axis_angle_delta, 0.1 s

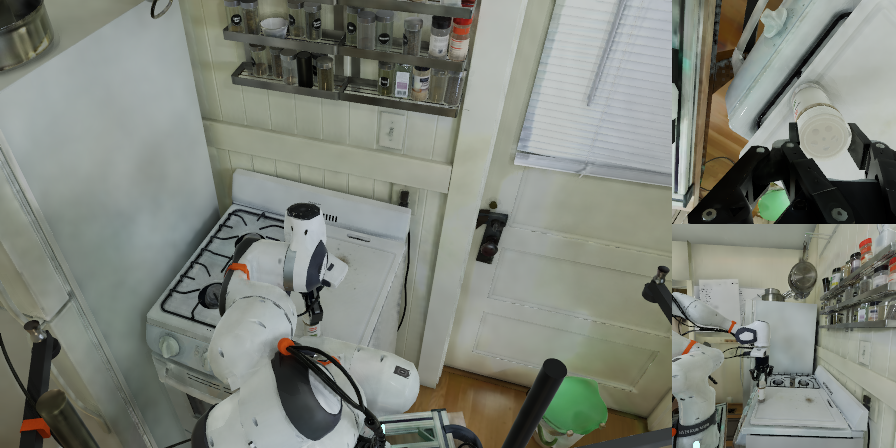R 269 69 171, 1 0 -100, 98 21 1, 43. Camera -558 76 1236, 73 -6 -68, -8 -100 0

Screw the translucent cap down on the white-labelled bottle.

position: -0.3 0.2 -0.3; rotation: 0.01 0.04 -1.00 27.5; gripper: 0.4
